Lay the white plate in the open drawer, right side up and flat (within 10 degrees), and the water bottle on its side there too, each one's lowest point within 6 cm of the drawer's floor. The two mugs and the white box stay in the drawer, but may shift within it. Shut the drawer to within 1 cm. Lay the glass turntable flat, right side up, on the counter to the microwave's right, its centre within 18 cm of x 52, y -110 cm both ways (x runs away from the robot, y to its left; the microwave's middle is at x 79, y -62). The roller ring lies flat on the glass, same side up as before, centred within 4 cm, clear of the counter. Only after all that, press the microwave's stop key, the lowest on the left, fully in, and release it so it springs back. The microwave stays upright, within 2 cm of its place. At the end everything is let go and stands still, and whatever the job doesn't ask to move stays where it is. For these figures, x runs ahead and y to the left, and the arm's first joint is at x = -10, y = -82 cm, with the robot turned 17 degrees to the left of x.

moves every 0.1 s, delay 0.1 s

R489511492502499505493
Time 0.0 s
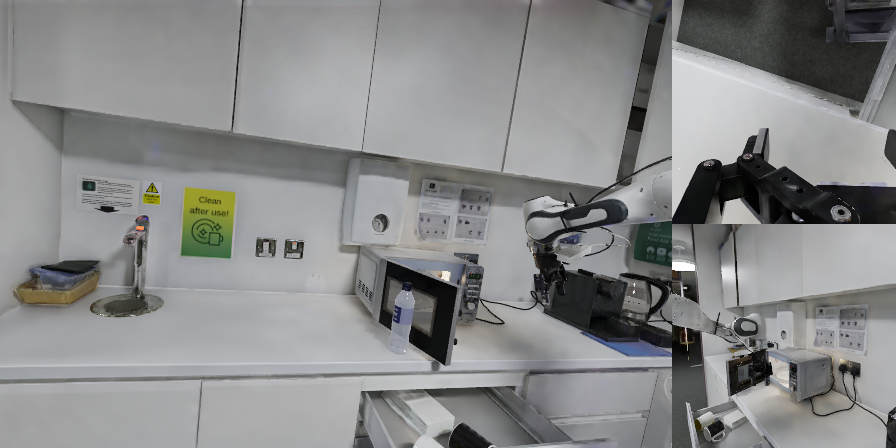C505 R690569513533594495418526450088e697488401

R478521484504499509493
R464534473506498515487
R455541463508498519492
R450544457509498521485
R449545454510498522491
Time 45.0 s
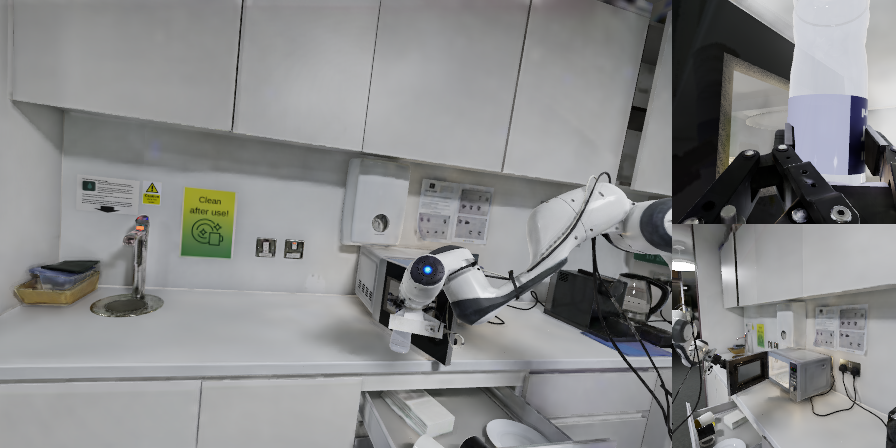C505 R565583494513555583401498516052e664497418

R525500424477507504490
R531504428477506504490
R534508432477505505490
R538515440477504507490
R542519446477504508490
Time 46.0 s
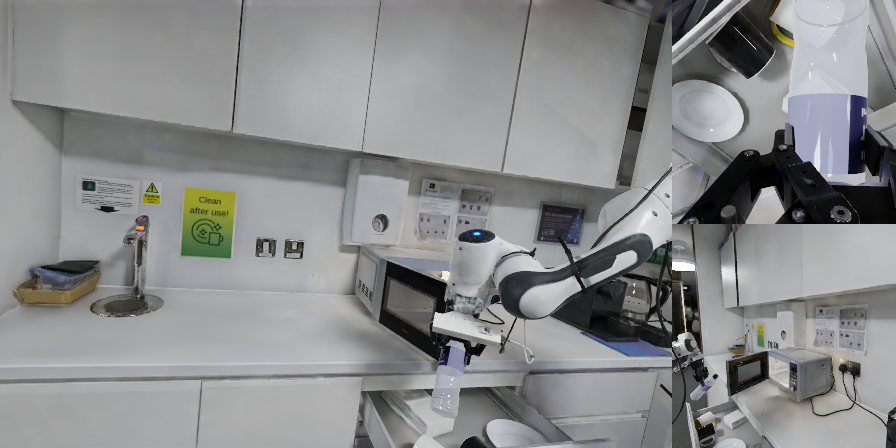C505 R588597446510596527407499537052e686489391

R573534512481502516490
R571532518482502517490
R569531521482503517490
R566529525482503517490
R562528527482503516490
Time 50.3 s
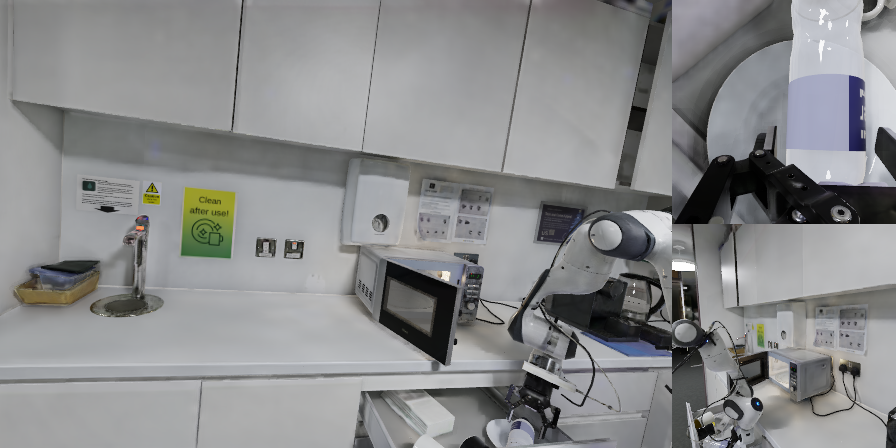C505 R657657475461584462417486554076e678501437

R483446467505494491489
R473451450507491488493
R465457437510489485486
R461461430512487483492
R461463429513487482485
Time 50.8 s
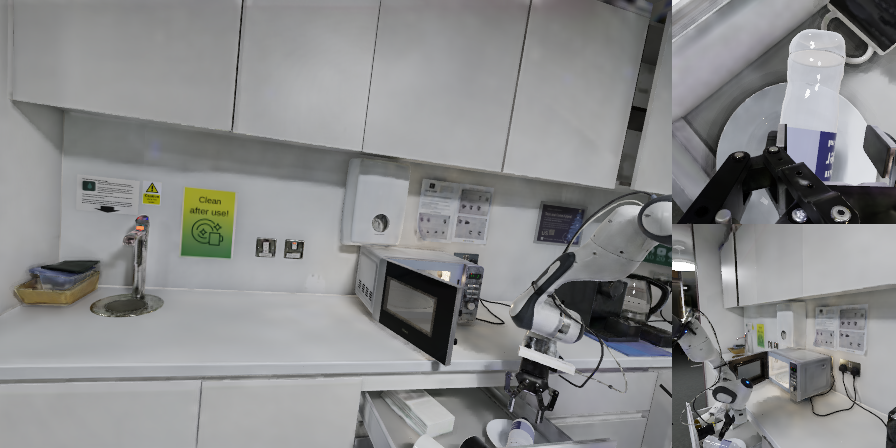C505 R651643468473589464412492546062e685492420

R463463431514487483492
R466465434515487483485
R468467437516487483491
R470471439517487482485
R472474441517487482492
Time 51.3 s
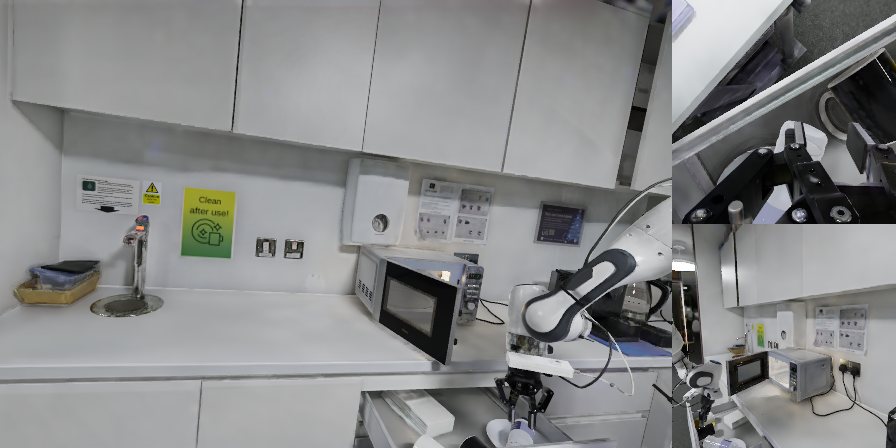C505 R632630441501597477404507526036e696488395

R475479447518488482486
R475482452519488483492
R476488460520488484486
R477493465521488485491
R481502471523489487489
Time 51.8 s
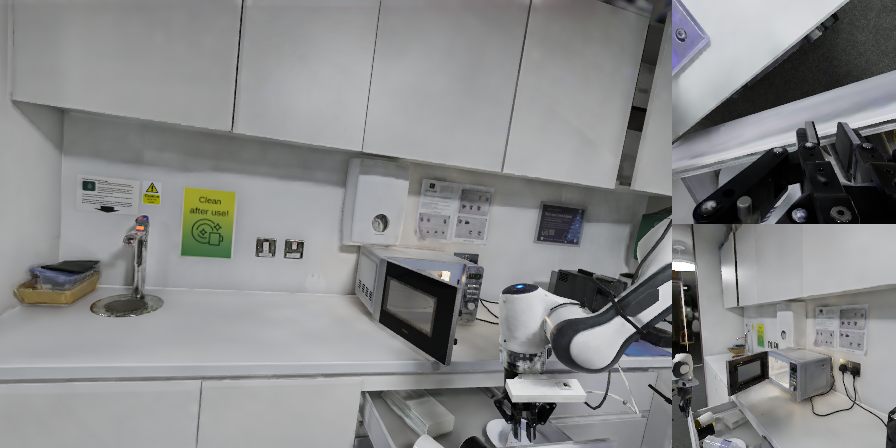C505 R621624421521598503403521512018e697488386

R483509476523490488495
R486517481524491490492
R488521484524491491500
R488525487523492492494
R488527488523492493500
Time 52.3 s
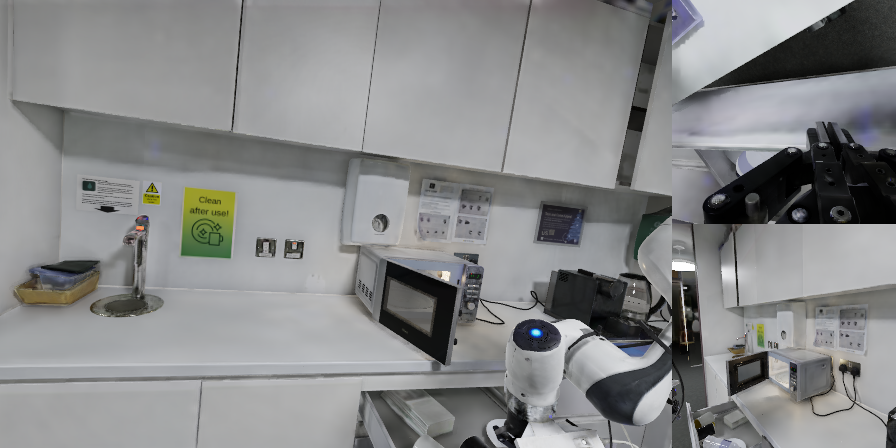C505 R617628412529588537404529505005e686489388

R487535492520494494495
R486543494517495495500
R487550499510497496500
R488554505505499497500
R489543515503501498500
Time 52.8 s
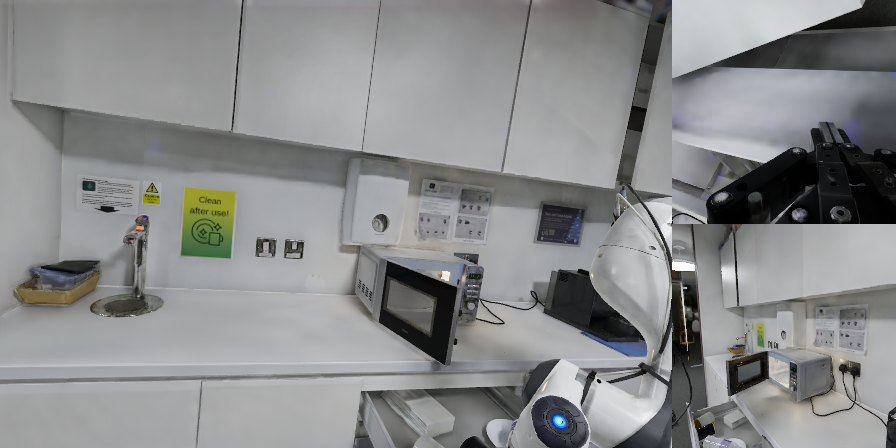C505 R614640410529577557406533503000e665494400

R489529523503501499500
R489515524503501500500
R488505522503500501500
R489500520503499501500
R490498520503499501500
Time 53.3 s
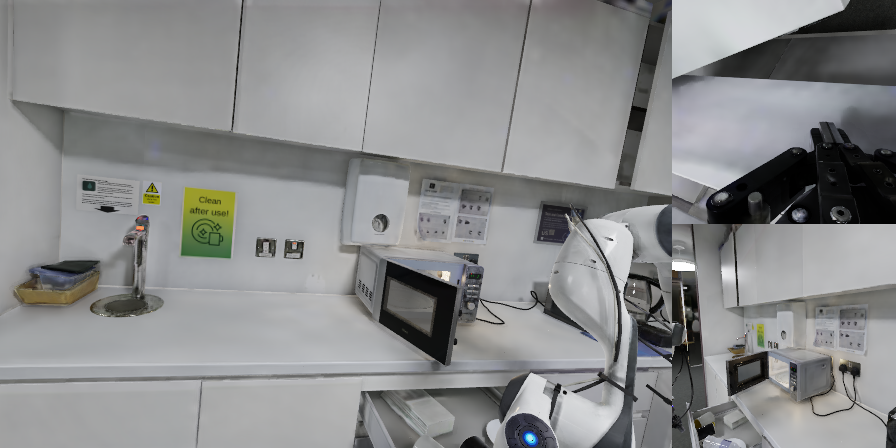C505 R612650415532576556406535505000e653501409

R491499524503498501500
R491499528503498500500
R489499540504498500500
R486500550504497500500
R483500561505496499500
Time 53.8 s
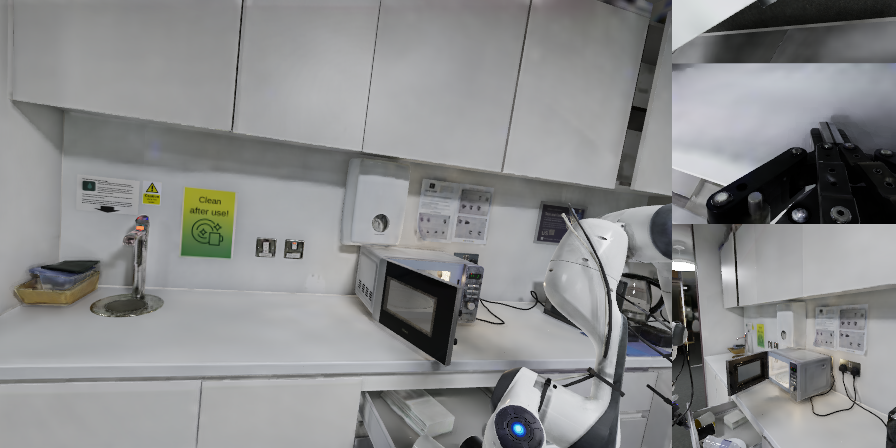C505 R610649422531575558406534507000e653501411

R481499572505496499500
R479499578505497500500
R479499579505497500500
R479499577505497500500
R480499575505496499500
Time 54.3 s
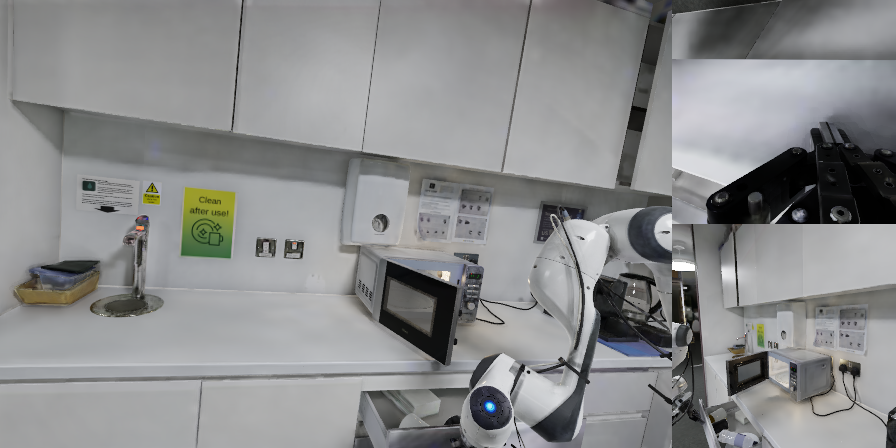C505 R605649443530573562406533507000e653503417

R480499572506496499500
R480499571506496499500
R480499571506496499500
R480499572505496499500
R480499567505496499500
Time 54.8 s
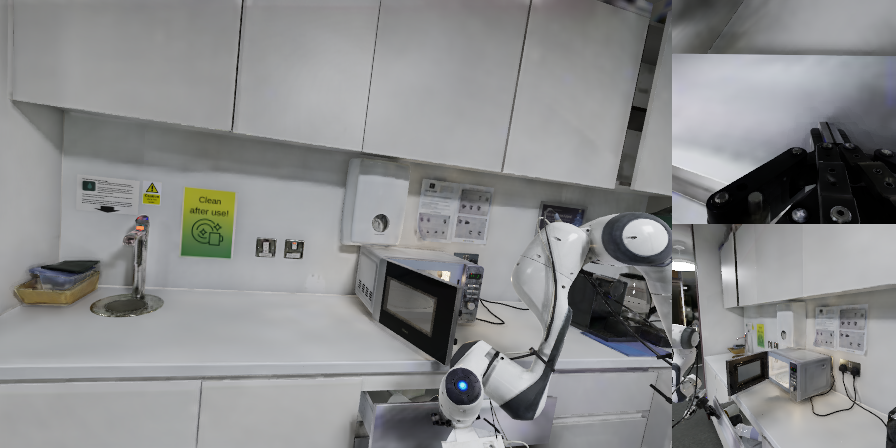C505 R600649466529570566406532507000e651507423

R482499562505496499500
R484499550504497499500
R487499539503497499500
R489500529502497499500
R490500524502496499500
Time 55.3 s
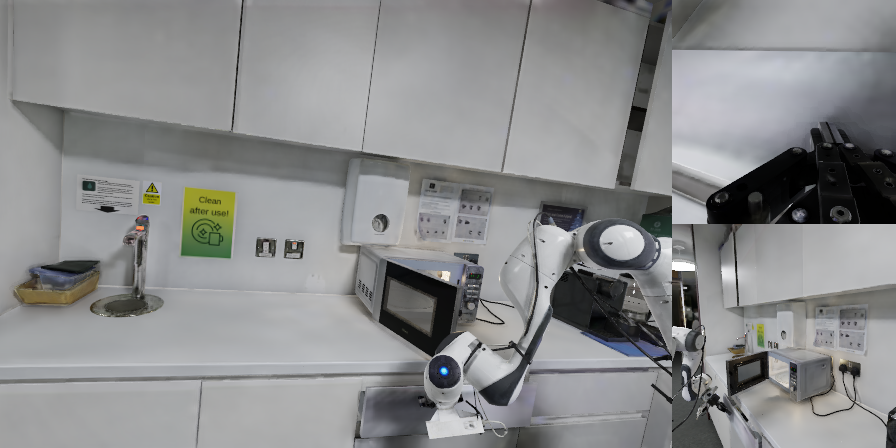C505 R596649481528568568405532508000e650510429

R491501523501496499500
R491501523501496499500
R491501525501496499500
R490501527501496499500
R491501524501497499500
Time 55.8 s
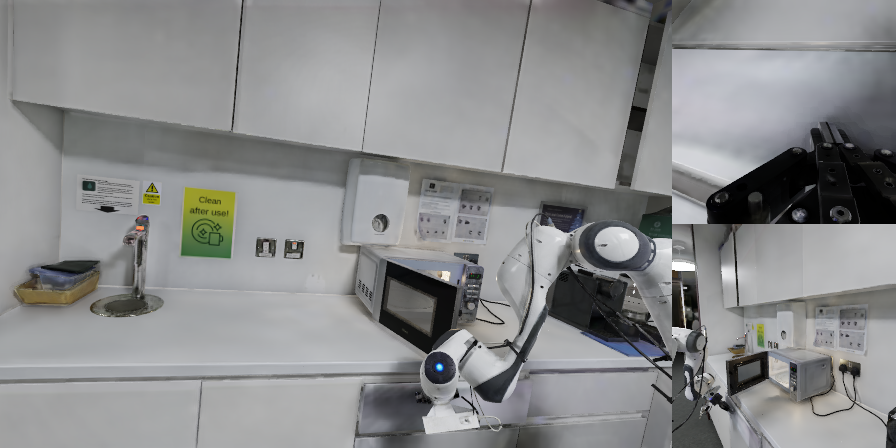C505 R595649486529567568406532508000e650511430

R492501520501497499500
R493501516502497499500
R494501513502496499500
R494501511502496499500
R495500510501497499500
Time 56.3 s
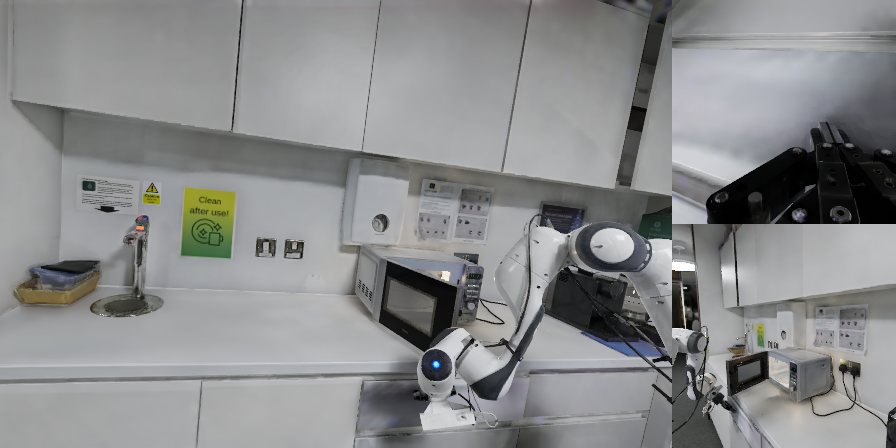C505 R594649489529567568406532508000e649512431

R496500508
R497500505
R498500503
R498499503
R498499503
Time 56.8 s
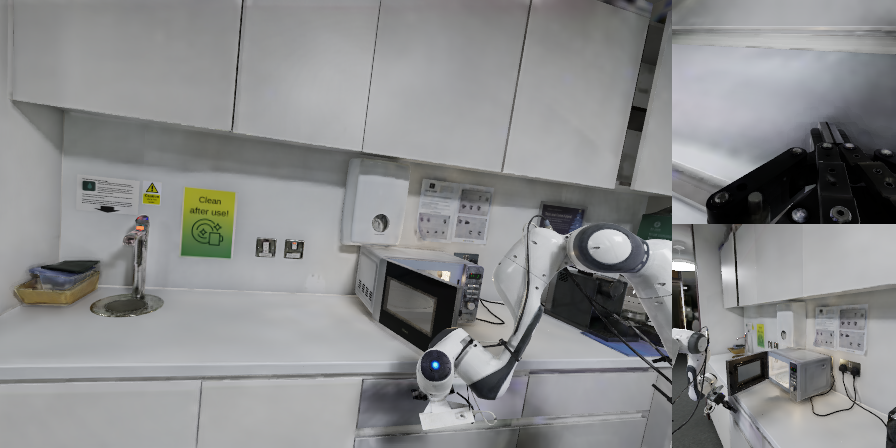C505 R593649491528566569406533506000e649513432

R498499503
R498499503
R498499503
R498499503
R498499503
R498499503
R498499503
R503495487
R509491471501498500500
R520480460502494499500
R533469451503490497500
R548452456505485495500
R560439464507481493500
R567432474507478492500
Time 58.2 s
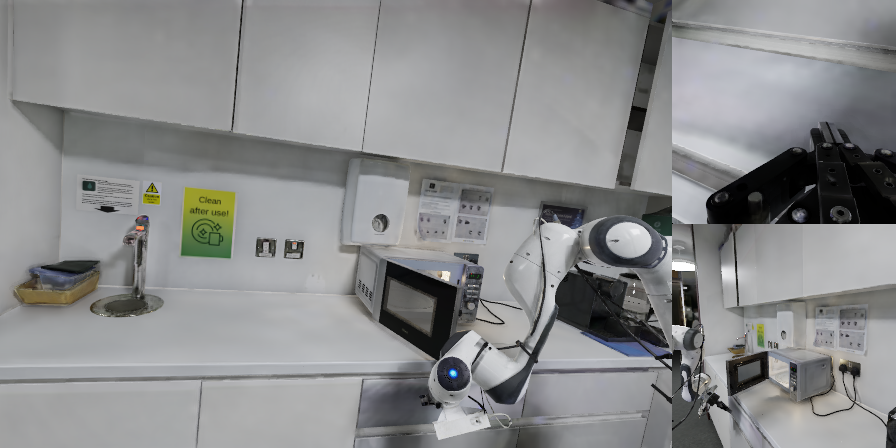C505 R597645482522564573407537495000e654506425

R571430480507476490500
R569433492507475489514
R567436502507476489500
R561442515506477488506
R555446524506477487500
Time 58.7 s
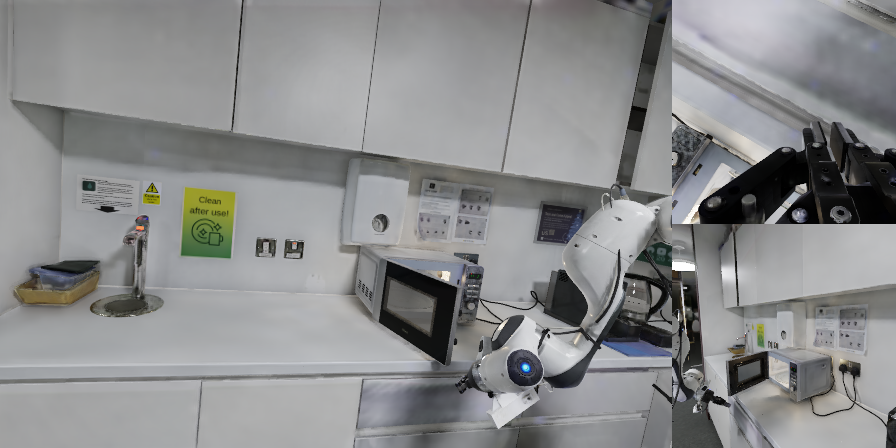C505 R613624481504556582418549470013e675491408

R547451533506477487504
R541455539506478486507
R535460546505479486512
R529464551505479485505
R519467555505479485513
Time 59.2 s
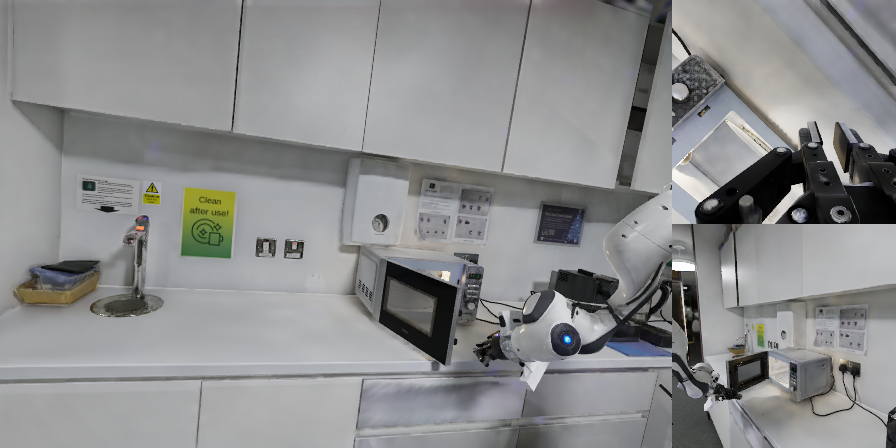C505 R626607499487551585441565452019e691488398

R511470559505479485509
R500475559505480484513
R492481560505481484506
R479489558505482483508
R470495557505482482500
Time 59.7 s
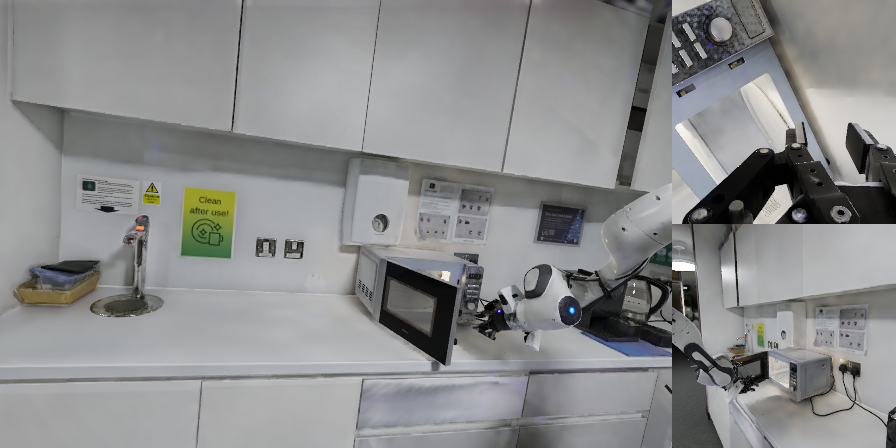C505 R630594522474546585471580448037e692488404

R456502553505483481500
R445508549506485481500
R437514548507486481500
R431519547507487482500
R436526549504491488500
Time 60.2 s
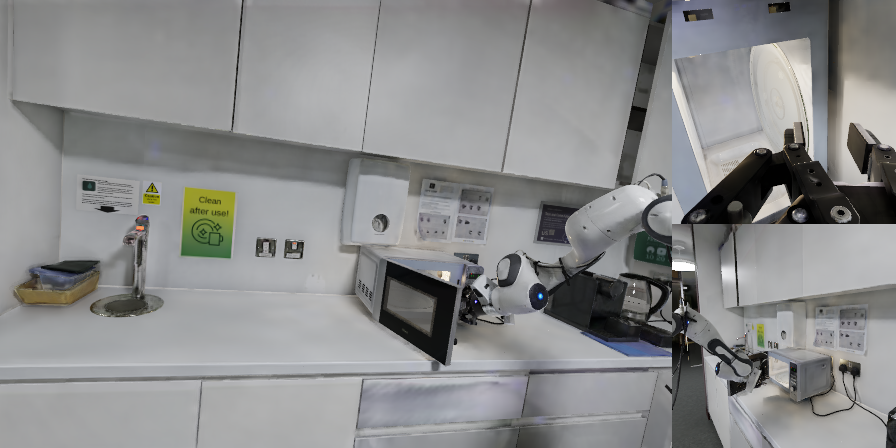C505 R617592543469544584505589455039e682493421

R443532551502494492500
R456534548500498497500
R465534544
R471530536497501502500
R476524531497501503500
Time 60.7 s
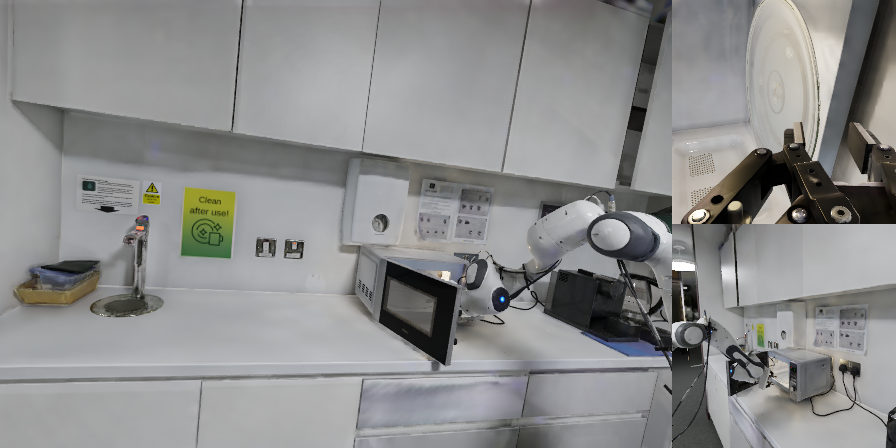C505 R601602561467543584519590462039e670504438

R483515519497501504500
R487508509497502504500e500512515
R489503501497501504500
R491500496497501504500
R492499494497502504500
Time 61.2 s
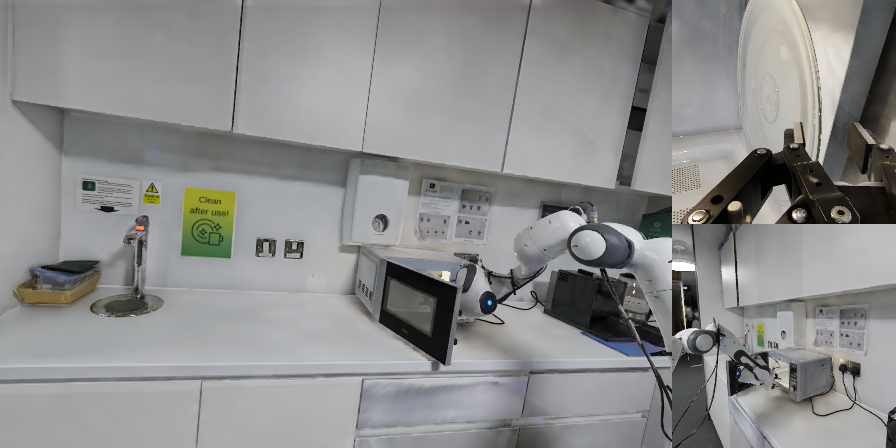C505 R598607569467543584520590462039e667511446

R493499492497502504500
R493500493497502503500
R496500494498501502500
R500499497
R503499499
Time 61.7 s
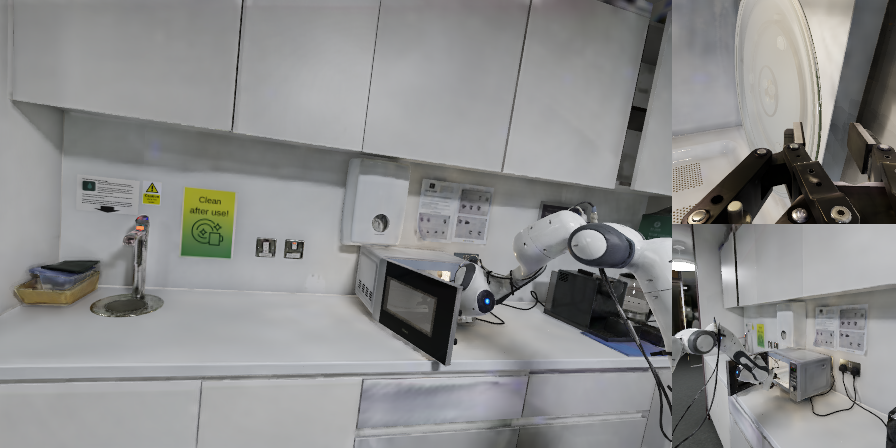C505 R595607567467544583517590459039e667511446

R503499499
R502499499
R501499498
R500499498
R500499498
R501499498
R501499498
R501499498
R501499499
hold
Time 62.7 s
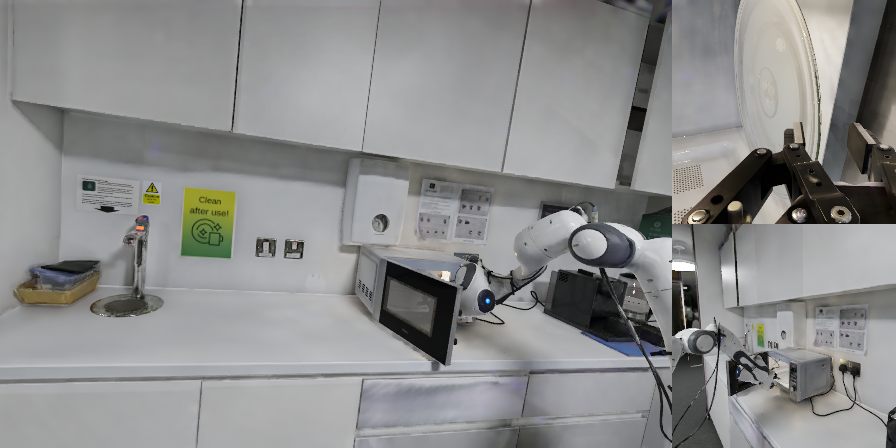C505 R596607567467544583516590459039e668511446

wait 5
R499498502
R498495504
R497493506500500500491
R496492508500500500491
R495492511500500500490
R494493513
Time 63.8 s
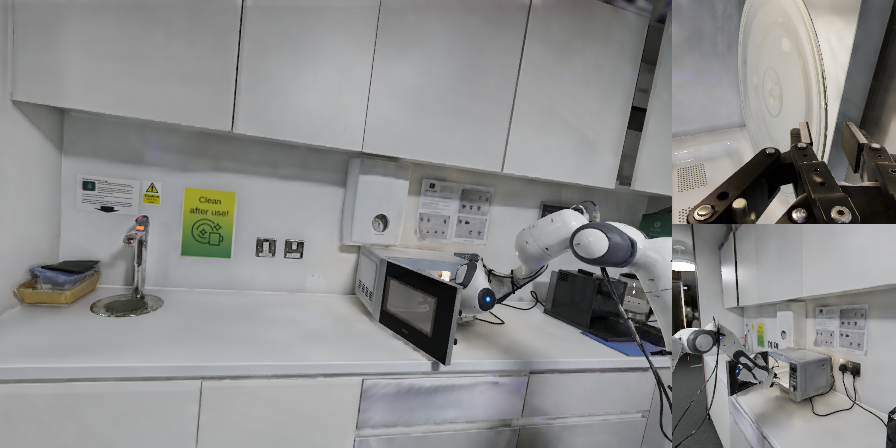C505 R596605567467544584517590459029e668510446

R493495516
R492499518
R490502520
R488503523
R487502526e495520519
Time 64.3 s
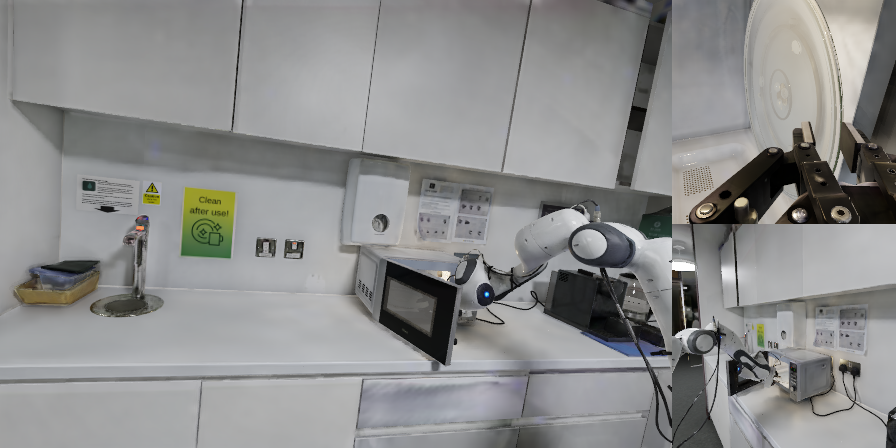C505 R596603570468545583517589458026e668511447

R486501528e495522520
R487500526
R489498524
R491497521
R492496519
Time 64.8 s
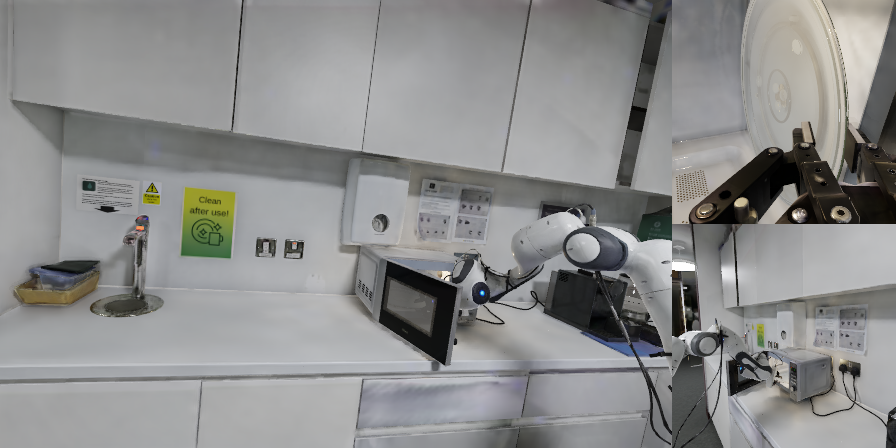C505 R594604572468546583518589458026e667514449

R492496518
R492496518
R492496518
R493496517
R493496516
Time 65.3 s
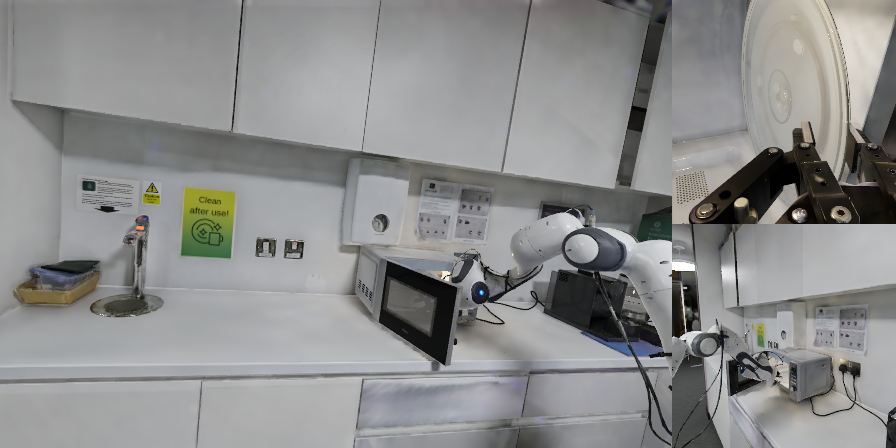C505 R594604573468546583518589458026e667514450

R494496514
R495496512
R496495510
R496494509
R496494508
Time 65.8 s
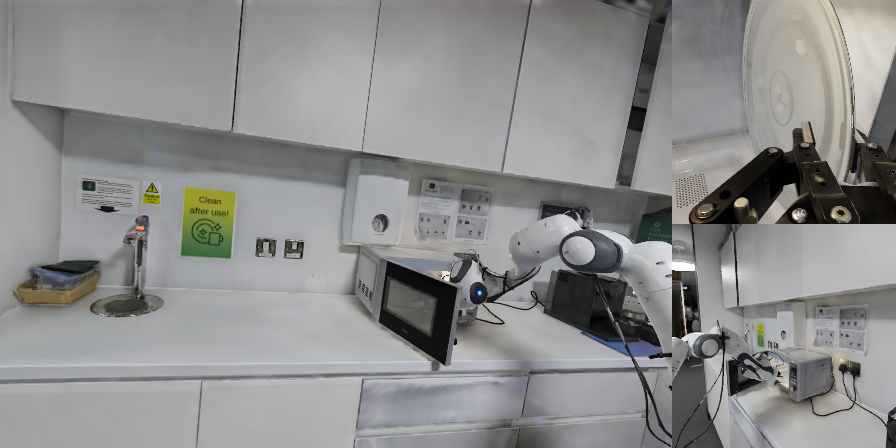C505 R593605575467546583518589458026e667516451

R497494507
R498496504
hold
hold
hold
